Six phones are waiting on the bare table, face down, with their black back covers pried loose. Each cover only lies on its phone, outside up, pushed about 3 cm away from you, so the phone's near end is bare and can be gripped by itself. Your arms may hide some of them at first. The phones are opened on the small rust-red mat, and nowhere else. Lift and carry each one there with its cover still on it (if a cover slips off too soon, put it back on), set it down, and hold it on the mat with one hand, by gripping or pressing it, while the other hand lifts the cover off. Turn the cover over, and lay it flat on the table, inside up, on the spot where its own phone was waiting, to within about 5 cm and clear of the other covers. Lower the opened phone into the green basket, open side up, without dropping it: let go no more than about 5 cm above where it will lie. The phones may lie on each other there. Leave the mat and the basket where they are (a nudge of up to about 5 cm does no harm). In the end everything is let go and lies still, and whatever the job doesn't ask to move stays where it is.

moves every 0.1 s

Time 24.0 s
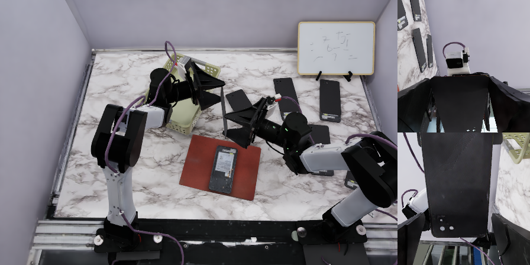C561 R515684362414500550500600499092 L515684393595499530499400498075

hold
hold
hold
R500501499500499500469
R500501499500499500469
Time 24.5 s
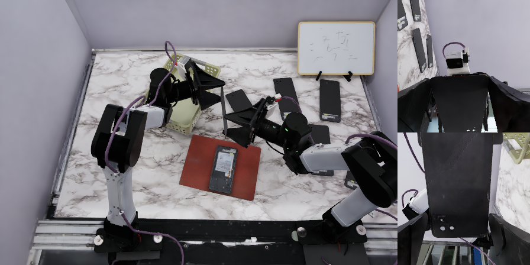C561 R515684362414500550499600500080 L515684393595498530499400498075

R500501500500499500477
R500501499500499500486
R500501500500500500486
R500501500500500500486
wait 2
